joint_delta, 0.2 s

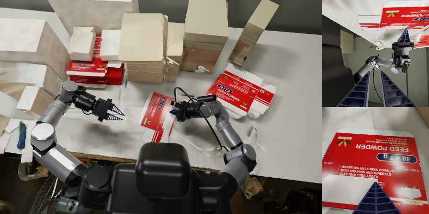R joints -42 -45 30 -89 -88 64 -143, 428 -63 26, 13 74 -66, 99 -17 0, 0. L joints 109 143 99 -68 168 89 25, 336 193 175, -25 -87 -42, 96 -27 0, 23. Camera 44 -12 1175, 34 1 -94, 5 -100 1

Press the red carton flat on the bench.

R504504502507501497493500 L500500500500500500500499
